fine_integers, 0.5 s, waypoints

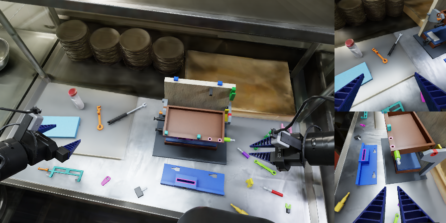R 414 -162 150, 9 77 -63, 100 -6 8, 24. L 342 425 190, 76 -29 -58, -34 -94 2, 103. Camera 95 54 851, 50 10 -86, 19 -98 0
41383,-16182,15041,-17359,-17037,-9058,2407,34187,42533,18994,26090,-4491,13313,10340

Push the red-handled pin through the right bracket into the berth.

33176,-30187,4774,-21286,-17095,-6214,2476,34187,42533,18994,26090,-4491,13313,10340
